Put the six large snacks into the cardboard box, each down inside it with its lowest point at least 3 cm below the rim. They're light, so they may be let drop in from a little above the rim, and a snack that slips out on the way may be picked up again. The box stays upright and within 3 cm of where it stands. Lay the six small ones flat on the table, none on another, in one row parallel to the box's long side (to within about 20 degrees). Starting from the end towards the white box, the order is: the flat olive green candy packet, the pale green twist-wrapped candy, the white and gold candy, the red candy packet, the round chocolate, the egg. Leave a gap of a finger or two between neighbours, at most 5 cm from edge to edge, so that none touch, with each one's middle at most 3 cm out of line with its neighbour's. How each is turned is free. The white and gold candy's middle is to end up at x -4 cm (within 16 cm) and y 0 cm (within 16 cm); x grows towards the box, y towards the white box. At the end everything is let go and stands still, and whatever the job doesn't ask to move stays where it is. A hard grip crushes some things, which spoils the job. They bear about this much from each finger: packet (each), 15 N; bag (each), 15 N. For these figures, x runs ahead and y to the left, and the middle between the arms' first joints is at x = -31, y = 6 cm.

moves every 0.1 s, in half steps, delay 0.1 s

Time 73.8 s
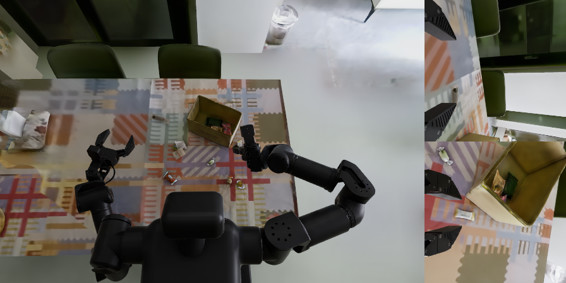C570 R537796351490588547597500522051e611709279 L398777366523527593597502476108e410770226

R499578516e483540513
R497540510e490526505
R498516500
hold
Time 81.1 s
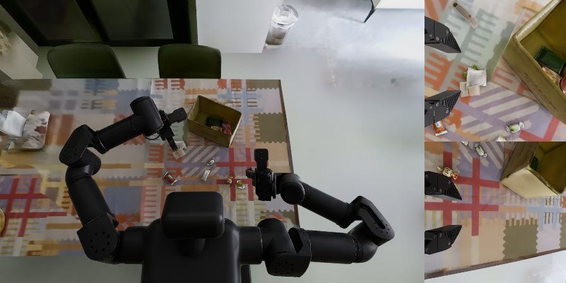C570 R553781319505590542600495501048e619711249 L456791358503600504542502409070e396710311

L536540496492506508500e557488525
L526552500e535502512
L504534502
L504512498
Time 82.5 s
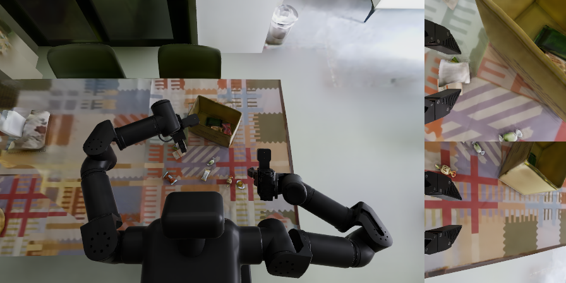C570 R553781319505590542600495500048e619714246 L463809357500600499540499408066e407712315

L496512504502500502491
L496504502500500500491
L500500500500500500491
L498500500500500500491
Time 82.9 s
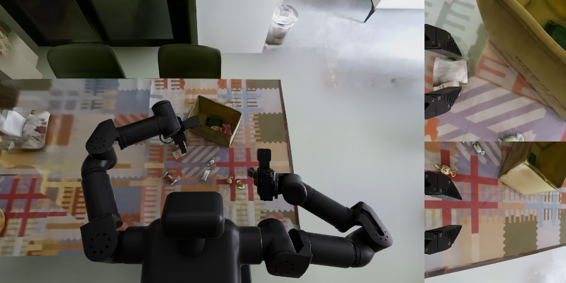C570 R553781319505590542600495500048e619714246 L463811357500600500540500408056e408711315

L498500500500500500491
L498500500500500500491
L498500500500500500491
L498500500500500500491
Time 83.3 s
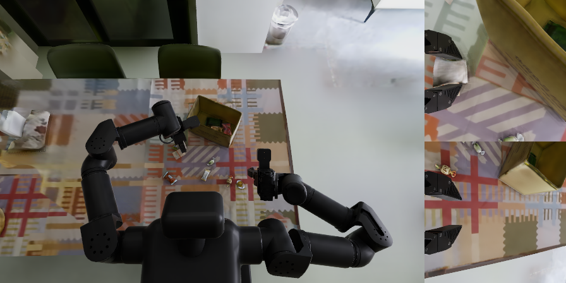C570 R553781319505590542600495500048e619714246 L462811357500600500540500408046e408711315

L500500500500500500491
L500500500500500500491
L500500500500500500491
L500500500500500500491
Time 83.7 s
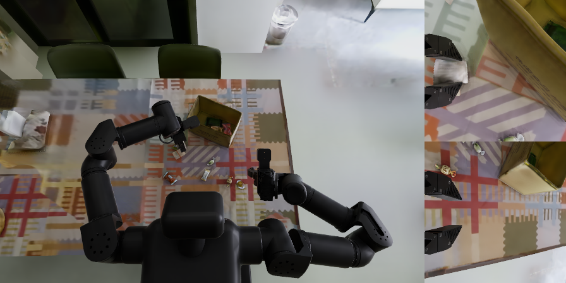C570 R553781319505590542600495500048e619714246 L462811357500600500540500408040e408711315

L500500500500500500495
L500480500500500500495
L500460500500500500495
L502428502500500500506
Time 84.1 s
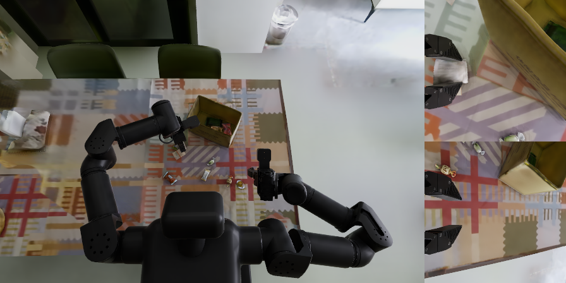C570 R553781319505590542600495500048e619714246 L462807357500600500540500408040e407708315

L504406504
L507388510508506496500e484420499
L507382510514514495500e472410492
L509378523520520497500
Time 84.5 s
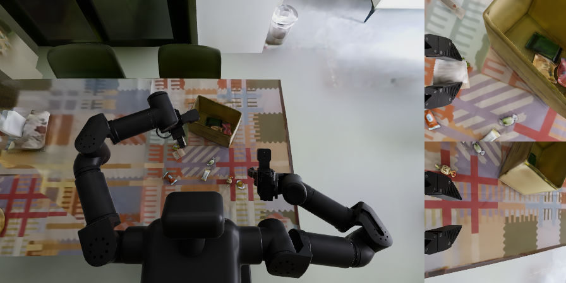C570 R553781319505590542600495500048e619714246 L463787358501600504536503407040e405697315

L521376525520520497500
L547396547522520495500
L566418568522520495500
L582460579518522497500e564462510
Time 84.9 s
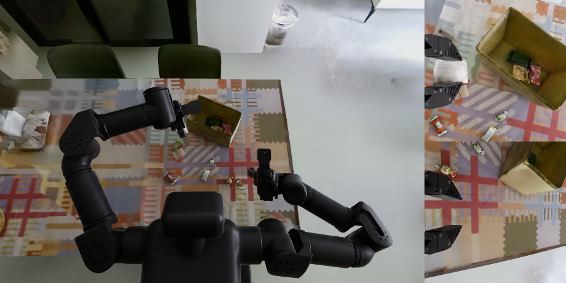C570 R553781319505590542600495500048e619714246 L472766366506598518522516404040e407684314

L585488587518520497500e571486514
L575506584518518497500
L574510576516516497500
L553512555510512499500
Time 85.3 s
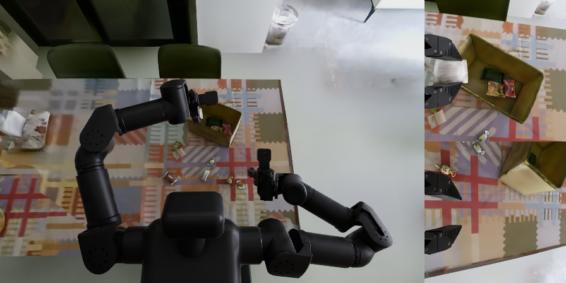C570 R553781319505590542600495500048e619714246 L488765384512595529509528405040e419682316

L538508536506508498500
L515504519
L506502504e502512502
Le498510502
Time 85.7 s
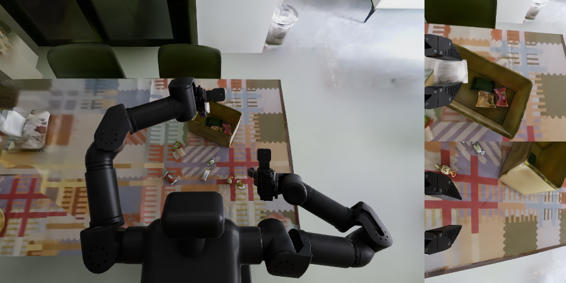C570 R553781319505590542600495500048e619714246 L493766389513594532505531405040e424684317

L504502498
hold
hold
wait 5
L500498500500500500522
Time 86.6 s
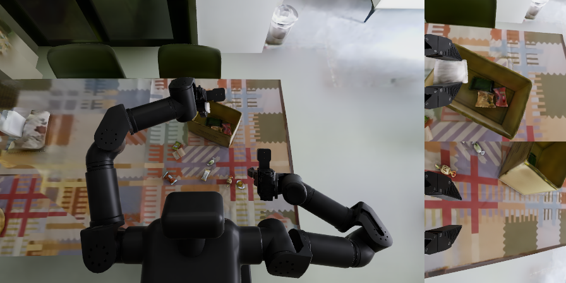C570 R553781319505590542600495500048e619714246 L493766388514594531506531405040e424685318

L500498500500500500522
L476498503498500502517
L454498503494502502506
L413502511490504505500
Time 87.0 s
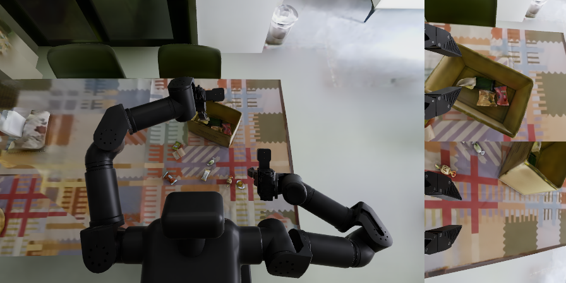C570 R553781319505590542600495500048e619714246 L489766388513595529505529404060e421685317

L385508513488504507500
L369526516485504509500e438516492
L369542516485504509500e444532495
L383568509484504507500
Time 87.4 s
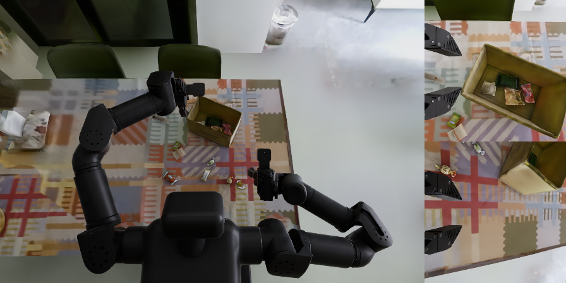C570 R553781319505590542600495500048e619714246 L465770391509598519499519402060e412686316

L387578510483506509500
L393590508481506509495
L397598510481504509495
L407602509483502509494
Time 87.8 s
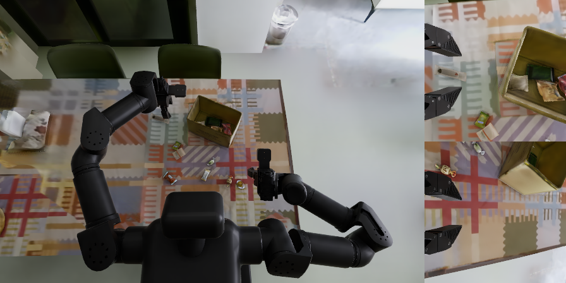C570 R553781319505590542600495500048e619714246 L445786393504600507493507400057e410697316

L416604505485502509500
L442590503492502506500
L466576502
L488540501
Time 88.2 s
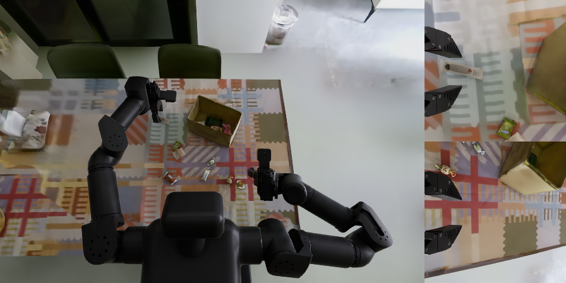C570 R553781319505590542600495500048e619714246 L433804395500600500491500400054e417710317

L496514498
hold
hold
hold
